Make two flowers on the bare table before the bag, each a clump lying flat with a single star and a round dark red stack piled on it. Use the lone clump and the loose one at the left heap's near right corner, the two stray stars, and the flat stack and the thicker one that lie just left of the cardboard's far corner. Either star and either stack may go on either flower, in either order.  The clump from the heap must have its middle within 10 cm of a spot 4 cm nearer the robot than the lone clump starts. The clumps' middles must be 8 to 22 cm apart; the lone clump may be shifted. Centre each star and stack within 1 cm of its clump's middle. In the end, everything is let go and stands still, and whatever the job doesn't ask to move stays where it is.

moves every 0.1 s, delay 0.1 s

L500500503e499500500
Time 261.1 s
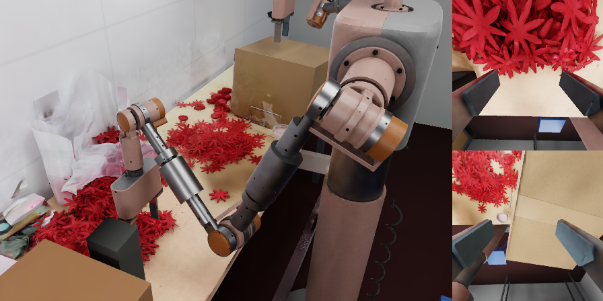C532 R550606610499600501544500590078e596583653 L449676435503600498542501591078e500654404

L500500511e499499501
L501500522502500501500e497498503
L504501533503499501500e495497504
L507502542503499501500e493495505
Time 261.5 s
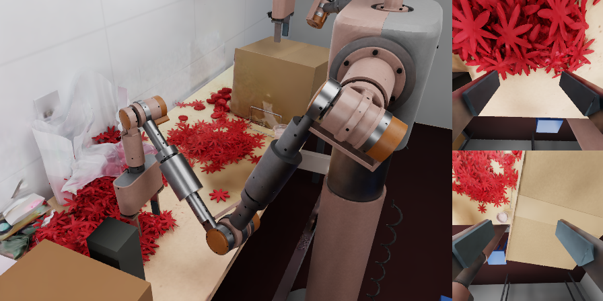C532 R550606610499600501544500590078e596583653 L450676441503600499540500592078e498653405

L512502548503500500500e492494506
L518503551503499499500e491493507
L524505552502498498500e490492508
L530507552502498497500e490491509
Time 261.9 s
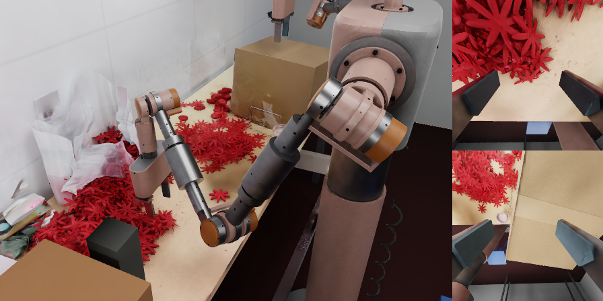C532 R550606610499600501544500590078e596583653 L456677461505600503535496593078e495650408

L536508550501498496500e490491509
L540510544500497496500e490491510
L543511538499496495500e491491509
L544512532497496495500e492491509
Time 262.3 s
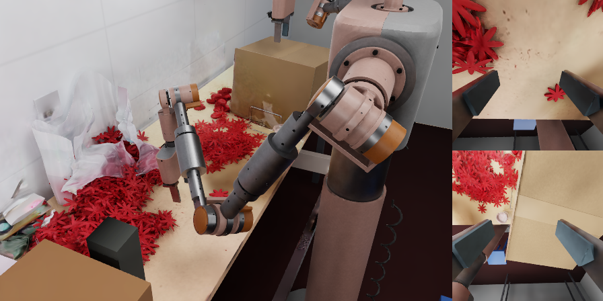C532 R550606610499600501544500590078e596583653 L471681480510599504528494596078e491647412

L543513525496496495500e492491509
L540513518496495495500e494493507
L535512512496496496500e495494505
L529510508497497497500e496495504
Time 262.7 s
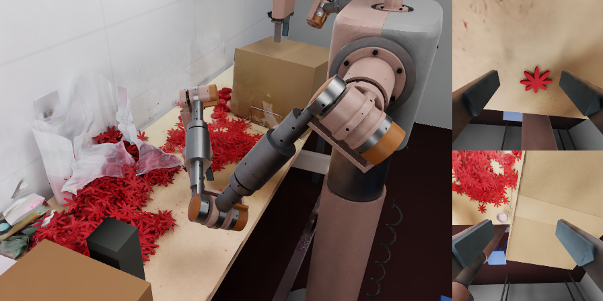C532 R550606610499600501544500590078e596583653 L488686489518598499519498598078e488643415

L522507505498497498500e497496503
L513505503e499498502
L505502502e500499501
L502501501
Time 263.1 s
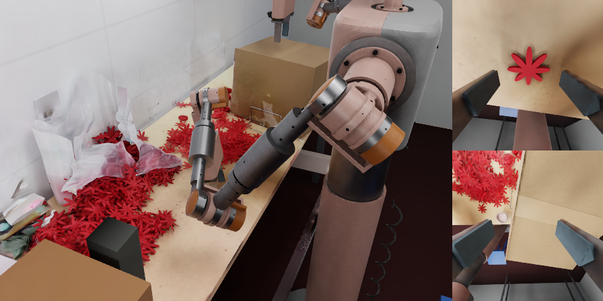C532 R550606610499600501544500590078e596583653 L495689491520598496515500599078e487642417

hold
hold
hold
hold
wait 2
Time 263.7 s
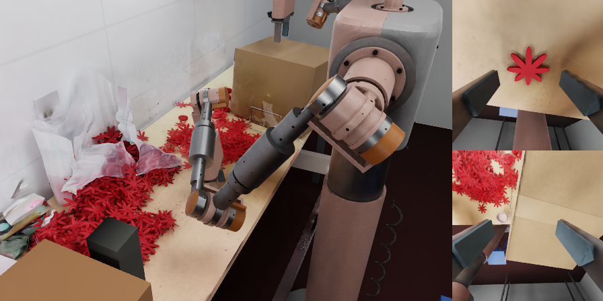C532 R550606610499600501544500590078e596583653 L495689491520598497515500599078e487642416

L500505500499501500500
L500509499499502500500
L500507499
L500507499e514512502
L500508500e516514503
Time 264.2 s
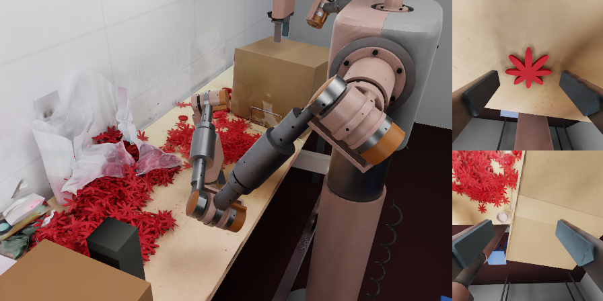C532 R550606610499600501544500590078e596583653 L495691491520598496517501598078e487642416

L503507501
L501505500
L500506500
L500504500500500500495e507505501
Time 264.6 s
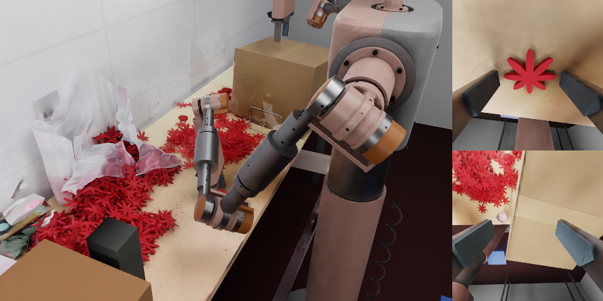C532 R550606610499600501544500590078e596583653 L495694491520598495517501598078e491646417

L500501500500500500495e506505501
L500500500500500500494
L501500500500500499494
L501501500500500499494
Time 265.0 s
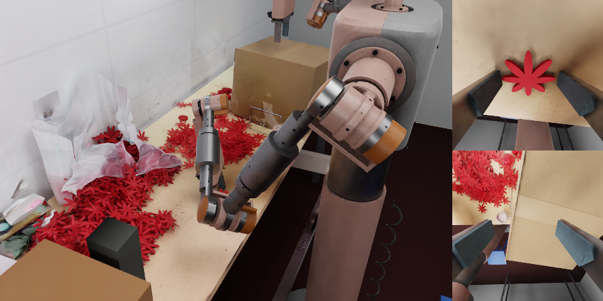C532 R550606610499600501544500590078e596583653 L495694491520598496518500598071e492647417

L500500500500500500494
L500500500500500500494
L500500500500500500494
L500500500500500500495
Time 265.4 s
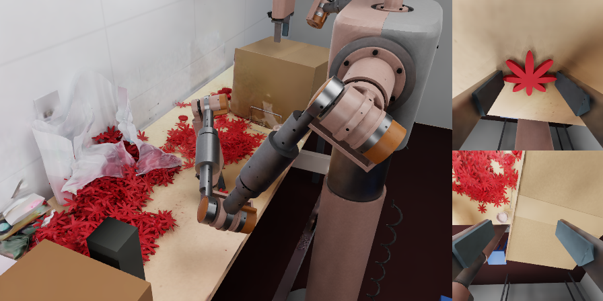C532 R550606610499600501544500590078e596583653 L495694491521598496517500598066e492647417

L500500500500500500495
L500496500500500500507
L500492500
L500490500
L500489501
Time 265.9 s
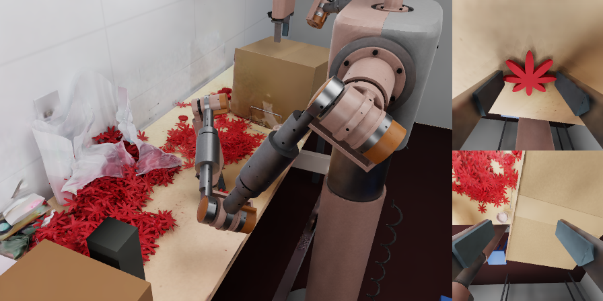C532 R550606610499600501544500590078e596583653 L496693490521598495517502598066e492646418

L499489501
L499489501
L500494501e503501503
L500498501e504503502
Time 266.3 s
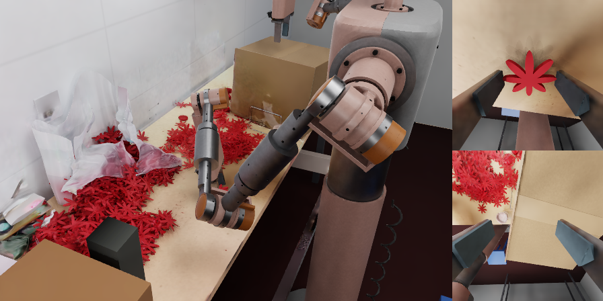C532 R550606610499600501544500590078e596583653 L495689491520598495517502598066e492645419

hold
hold
hold
L508501509500499500500e504501506
L528505530500495500500e513502524
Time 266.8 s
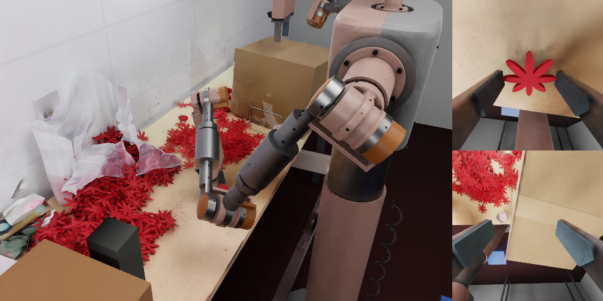C532 R550606610499600501544500590078e596583653 L496689491520598495517501599066e493646421

L551508552500492499500e524501542
L565506563500492499500e532499552
L561501557501493500500e531496547
L543498538501496501500e522496531
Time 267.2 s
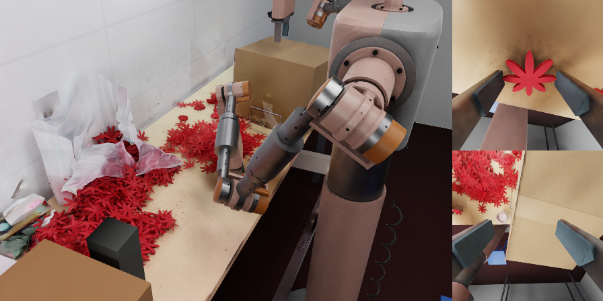C532 R550606610499600501544500590078e596583653 L516691512521598498504501600066e502646435

L519498516e510498514
L504499504
hold
hold
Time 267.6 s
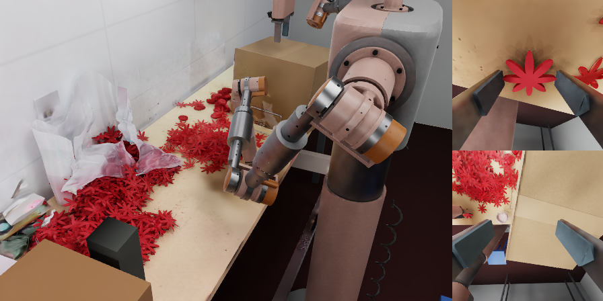C532 R550606610499600501544500590078e596583653 L524691519520598499502501600066e507645442

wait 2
L500505500
L500509500
L500506500
L500505499
L500506500
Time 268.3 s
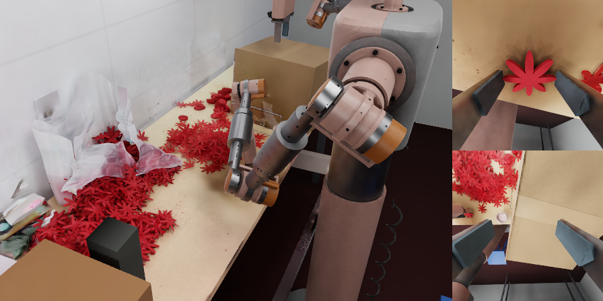C532 R550606610499600501544500590078e596583653 L524693519521598499502501600066e507645442

L500504500500500500514
L500502500500500500510
hold
hold
